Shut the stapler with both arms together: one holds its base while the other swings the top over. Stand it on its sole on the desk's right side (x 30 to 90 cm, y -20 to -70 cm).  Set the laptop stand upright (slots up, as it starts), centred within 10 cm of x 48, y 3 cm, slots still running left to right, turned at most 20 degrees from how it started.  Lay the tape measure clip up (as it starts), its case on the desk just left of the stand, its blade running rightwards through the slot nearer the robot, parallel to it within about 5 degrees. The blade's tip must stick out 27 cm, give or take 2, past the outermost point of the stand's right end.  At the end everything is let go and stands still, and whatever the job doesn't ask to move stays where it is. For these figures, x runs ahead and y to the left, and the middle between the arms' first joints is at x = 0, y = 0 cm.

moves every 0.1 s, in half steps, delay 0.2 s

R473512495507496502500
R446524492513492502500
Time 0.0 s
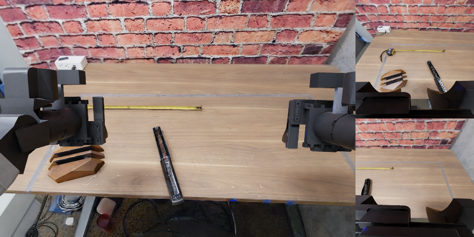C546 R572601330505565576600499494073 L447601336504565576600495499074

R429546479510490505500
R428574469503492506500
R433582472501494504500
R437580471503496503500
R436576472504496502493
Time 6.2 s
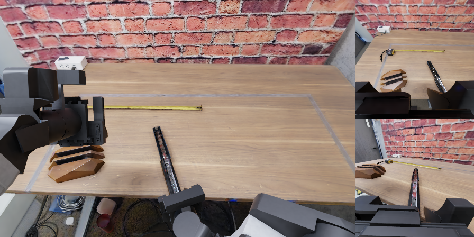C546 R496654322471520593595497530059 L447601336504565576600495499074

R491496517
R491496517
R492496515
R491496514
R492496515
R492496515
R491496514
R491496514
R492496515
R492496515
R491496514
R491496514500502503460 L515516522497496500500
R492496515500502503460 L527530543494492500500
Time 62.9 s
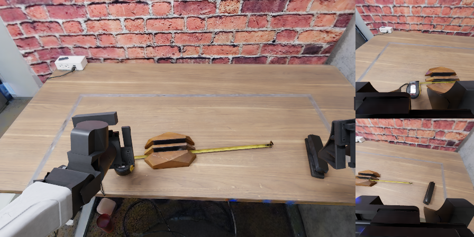C546 R591608324490563577599499514059 L455627342496552585599494509074

hold
L497504497
L499504499
L497506497
L497506497
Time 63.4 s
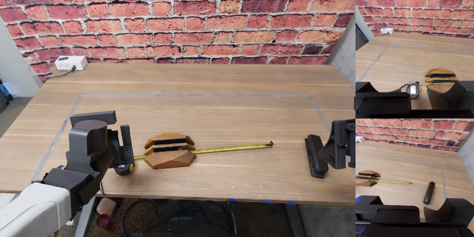C546 R591608324490563577599499514059 L455626342495551586599493509074

L500506497
L500506497
L500504497
hold
hold
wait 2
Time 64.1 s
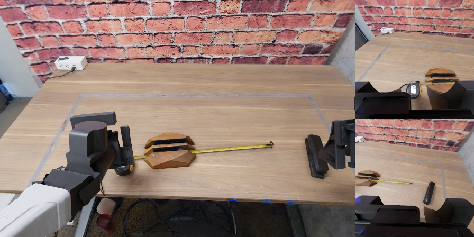C546 R591608324490563577599499514059 L455627342495551586599494509074

hold
hold
hold
hold
hold
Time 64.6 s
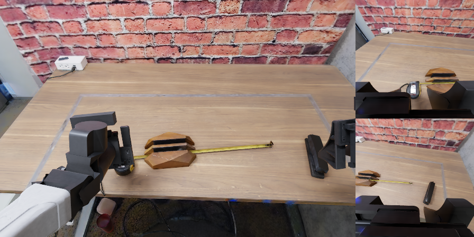C546 R591608324490563577599499514059 L455627342495551586599494509074

done
